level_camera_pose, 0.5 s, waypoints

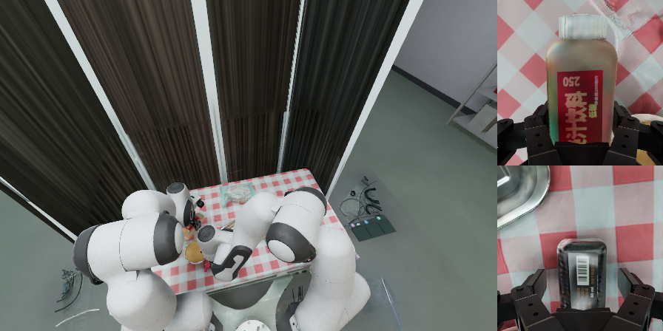R -162 1090 359, 2 100 0, 14 -1 -99, 72. L -306 1020 527, 0 100 1, 85 1 -53, 54. Camera 1115, -1 73 68, 100 1 0
R459772340502600500514499401072 L423755382500600501585501447054

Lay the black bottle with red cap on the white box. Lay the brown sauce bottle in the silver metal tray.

R458775340500600499513499401072 L423755382500600501585501447014
